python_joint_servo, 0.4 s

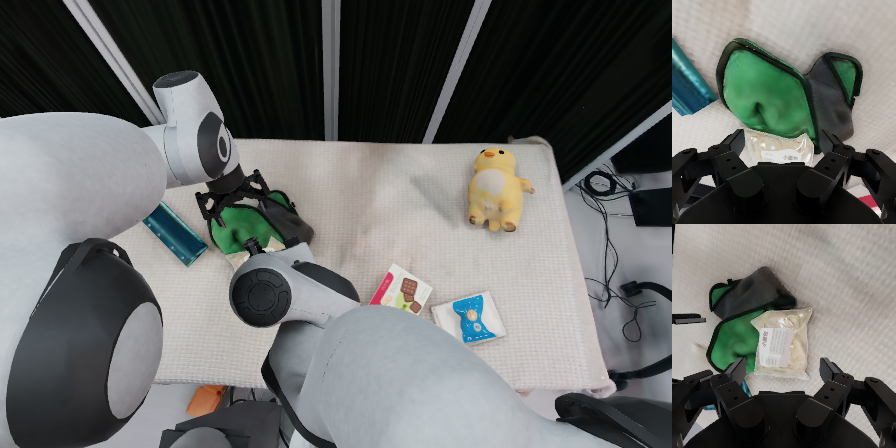R joints 62 15 -16 -141 -28 176 90, 373 165 106, 32 19 -93, -80 -47 -37, 85. L joints -9 21 11 -122 -15 125 -63, 498 238 92, -28 -15 -95, 50 -87 0, 85. Camera 193 16 851, 37 2 -93, 8 -100 1
right.servo_j([1.076, 0.264, -0.277, -2.456, -0.493, 3.066, 1.567])
right.gripper.move(0.085)
left.servo_j([-0.162, 0.365, 0.194, -2.134, -0.266, 2.187, -1.091])
left.gripper.move(0.085)

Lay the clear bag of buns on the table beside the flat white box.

right.servo_j([1.072, 0.288, -0.279, -2.441, -0.515, 3.078, 1.585])
left.servo_j([-0.162, 0.357, 0.194, -2.140, -0.266, 2.187, -1.089])
